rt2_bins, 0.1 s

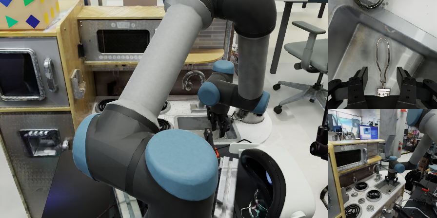R 612 -218 -13, 1 -4 -100, -88 -47 1, 43. Camera -354 47 726, 84 -4 -55, -3 -100 1

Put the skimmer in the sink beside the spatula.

0 128 143 140 125 125 140 126
